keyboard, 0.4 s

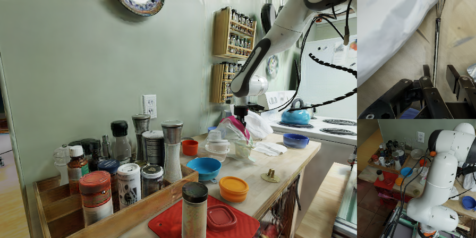R 344 273 926, 3 100 -2, -9 -1 -100, 28. Camera 303, 0 19 98, 100 -1 0

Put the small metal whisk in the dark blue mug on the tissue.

> f11 x1
